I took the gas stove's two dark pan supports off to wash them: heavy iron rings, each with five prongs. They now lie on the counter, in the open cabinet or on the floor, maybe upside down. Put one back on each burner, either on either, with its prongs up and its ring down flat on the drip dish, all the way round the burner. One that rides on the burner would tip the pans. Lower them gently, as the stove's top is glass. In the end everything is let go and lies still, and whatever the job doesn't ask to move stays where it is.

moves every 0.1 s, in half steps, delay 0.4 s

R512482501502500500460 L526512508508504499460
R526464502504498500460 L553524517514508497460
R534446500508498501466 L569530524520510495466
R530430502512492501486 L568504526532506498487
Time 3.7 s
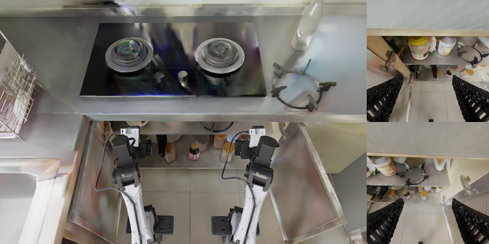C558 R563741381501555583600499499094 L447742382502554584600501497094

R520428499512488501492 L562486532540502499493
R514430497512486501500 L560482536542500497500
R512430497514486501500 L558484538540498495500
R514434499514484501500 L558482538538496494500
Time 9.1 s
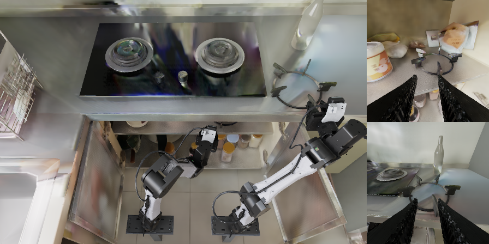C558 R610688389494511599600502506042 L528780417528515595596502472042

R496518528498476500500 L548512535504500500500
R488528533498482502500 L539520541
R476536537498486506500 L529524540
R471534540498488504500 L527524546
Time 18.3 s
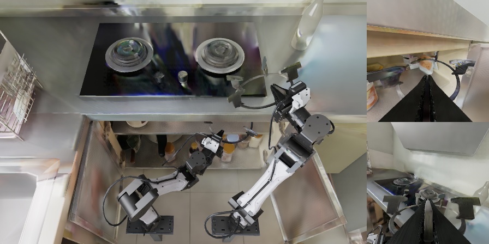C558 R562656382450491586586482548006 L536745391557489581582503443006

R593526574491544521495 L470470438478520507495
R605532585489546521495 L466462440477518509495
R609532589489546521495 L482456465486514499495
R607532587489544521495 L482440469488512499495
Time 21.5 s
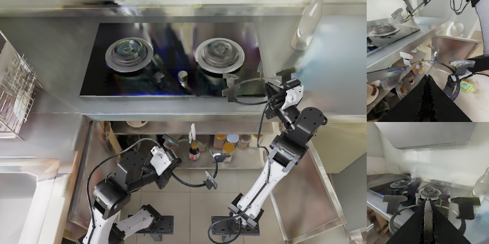C558 R562661387460494591591498540006 L494699339578537551553505415006

R496496496 L510404591520470473495
R496496496 L506400593522470471495
R496496496 L504400592524468471495
R496496496 L502390594526468470495
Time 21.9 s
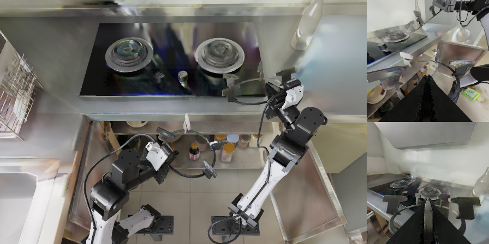C558 R562662388460494591591498540006 L491692342574531560561507421006

R496498496 L492374598532462466495
R496498496 L500382592530470468495
R496498496 L488374595534464466495
R498500498500498502495 L494384588532470468495
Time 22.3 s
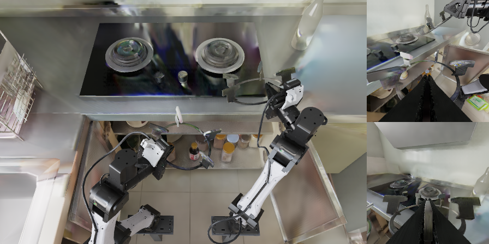C558 R562662388460494591591498540006 L487689346567528569570508429006

L480376589536464466495
L466368592540458465495
R502504502 L475376585538464468495
R502504502 L485384577536474472495
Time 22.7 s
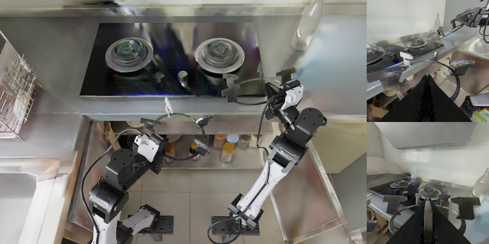C558 R561661387460494591592497540006 L483683350558521579579509440006

R502504504 L475380573540472473495
R502504504 L461374574542464471495
R500504502 L469382570540470473495
L464380568542470473495
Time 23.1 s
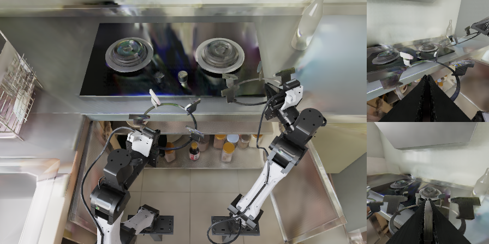C558 R561661387460494591592498540006 L477679355545514588588508454006

L460382564544468475495
L458386565544468477495
R496498498 L472394562541478481495
R498498498498500500495 L474402558539480482495
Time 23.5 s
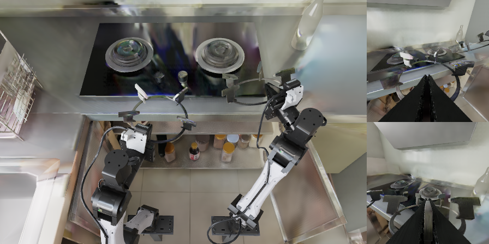C558 R562662387460494591591499540006 L471675358533508594594508467006

L476408555537482484495
L477412551535484484495
L477412547535484484495
L475412544537484484495
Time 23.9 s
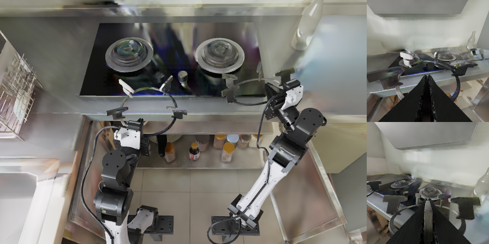C558 R561662387459494591591499541006 L464670360519501598598507481006

R504506504 L477412545537486486495
R507510508 L477412545537486486495
R509512511 L477412545537488486495
R509510511 L487414545535492488495
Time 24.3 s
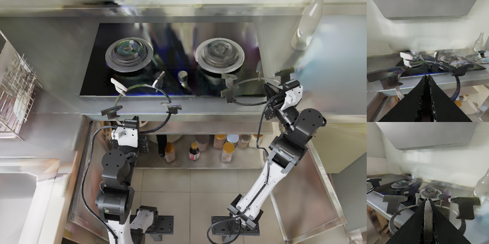C558 R561660386459493591591497541006 L461669361512498599599507488006

R507506508 L491416544533496488495
R504502504 L497418544533498490495
L497418544533500490495
R500496498 L499418544533500490495
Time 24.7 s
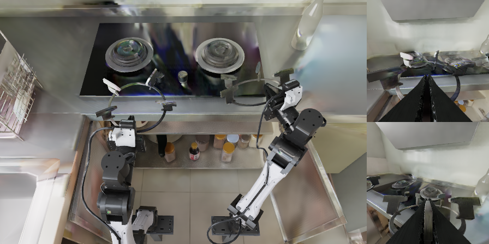C558 R561661386459494591591499541006 L458668361505496600600507495006

R500496498 L499418544533500490495
R500496498 L499420542533500490495
R498496498 L500424532531500492495
L498432524528500496495
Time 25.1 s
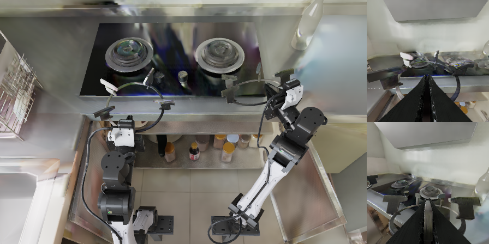C558 R561662387459495591591500541006 L457668361504495600600506497006

L500436506528500498495
L499438490528500500495
L500432474532500500495
L500430470532500500495
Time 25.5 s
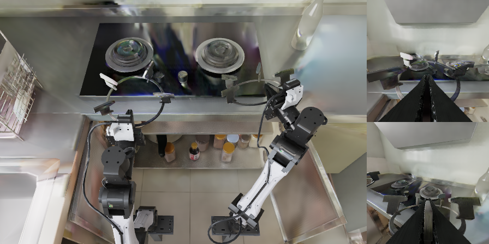C558 R561662387459495591591500541006 L457665366504493600600503497006

R498498498 L500430472532500500495
R498498498 L500430474532500500495
R498498498 L501434478530500500495
L501436486528500500495
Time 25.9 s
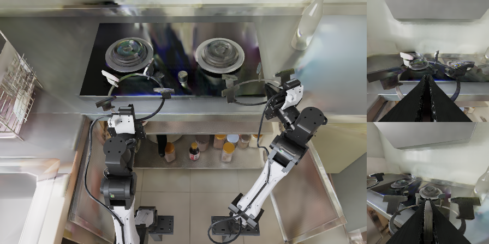C558 R562662387459495591591500541006 L457667371503495600600502497006

R498498498 L501438492528500500495
L498440494526500500495
L498440494526500500495
R484496523508506501495 L495448520526498500495
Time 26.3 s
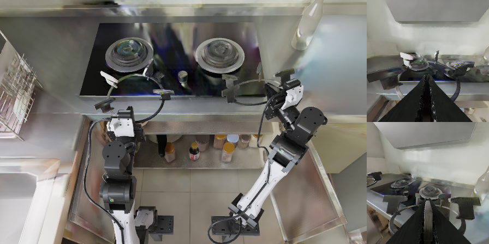C558 R562662387459495591591500541006 L457665368503493600600502497006

R469496550516512501495 L489458543524496500495
R459496572520516503495 L484466569524494502495
R478492555518516501495 L488468561522496501495
R492478558524524502495 L489470571520496501495
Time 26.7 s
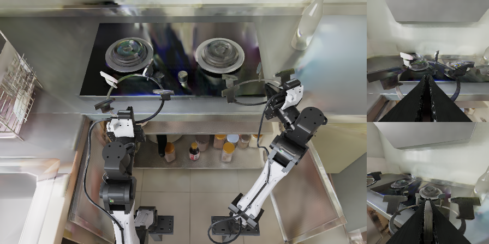C558 R562662387459495591591500541006 L457665368503493600600502497006

R494464560532532500495 L489468575522498501495
R484456569540534501495 L483462581526496500495
R470452568542528501495 L478462587526494500495
R472446568546528503495 L478462589526492500495
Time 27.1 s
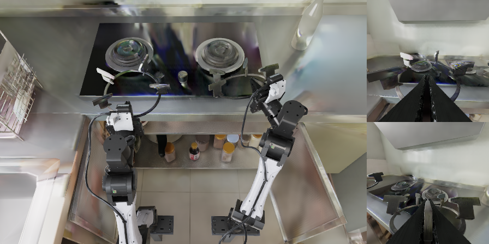C558 R552666397459492591591502541006 L454667375499493600600502501006

R480438569548530503495 L479460585528492500495
R481440573550530505495 L477460581528492500495
R481440571550530505495 L473458576530488500495
R476438565550528505495 L469456576530486500495
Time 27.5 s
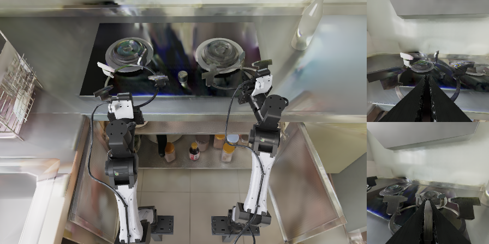C558 R546669408469488594595502531006 L452671388497495600600502504006

R486428533548522505495 L471450550530488500495
R496422524544514503495 L471450552530488500495
R505420522540508503495 L468452556530488500495
R502418528538504502495 L468450564532486500495
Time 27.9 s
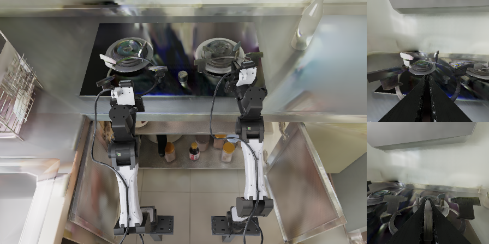C558 R540672423481481596598502520006 L450675402495497600600502505006

R496418538536500500495 L467452574530486500495
R492418538534498500495 L469452576530488500495
R490420531534496500495 L470442568532490500495
R490422529532496500495 L472426562536492500495
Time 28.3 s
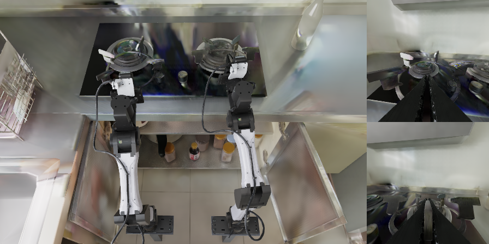C558 R538674433488477597599501512006 L448678412492497600600502508006

R488422529532496500495 L474404554540492503495
R488424529532496500495 L477390545544492503495
R491430513526496500495 L481392519542494503495
R492438497520496499495 L484398495540494503495
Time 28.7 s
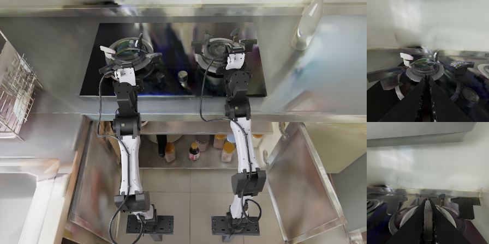C558 R537675445490475596599501511006 L445687429489502599599502511006

R493440488516496499495 L485398477538494502495
R493438486516496499495 L486396469538494502495
R493440488514494499495 L486394469538494502495
R493444492514494497495 L486396471538494502495
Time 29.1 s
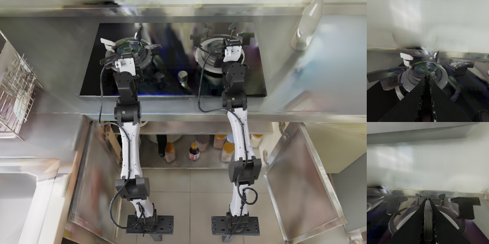C558 R536677455490475596599502510006 L443688440488501599599501512006

R490472493506494496495 L488400471538494502495
R490498495500494496495 L491416477534496502495
R490518497492494495495 L497432484530498502495
R490546499478494495495 L503442486526500502495
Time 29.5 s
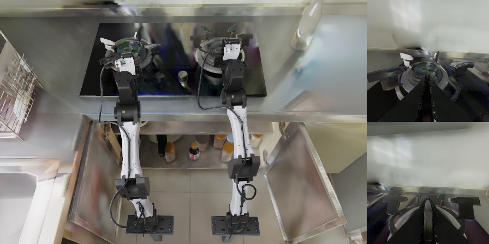C558 R536680458491481598600502510006 L443686440488499599599501512006

R490574499464494494495 L505444488524502502495
R490586493460494493495 L507444488524502502495
R491598487456494493495 L507444488526502504495
R493610484452494493495 L505444488524502504495
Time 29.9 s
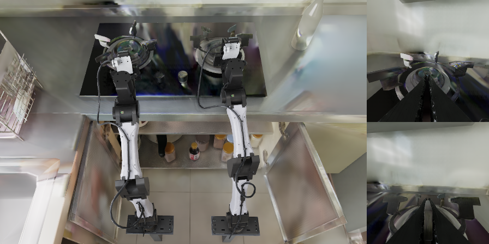C558 R536680459491482598600502510006 L441682439485495599599501515006

R493618484450494493495 L505444488524502502495
R493626486448494493495 L505444488524502502495
R491634489446494495495 L505444488524502502495
R490640493446494495495 L505444488524502504495
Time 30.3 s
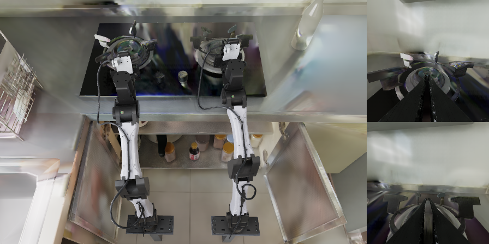C558 R536681458491484598600501509006 L441682439485495599599501516006

R493640492446494495495 L505444488524502504495
R493640492448494495495 L505444488524502502495
R493640492448494495495 L503444488524502502495
R492630495452494495495 L503444488524502502495
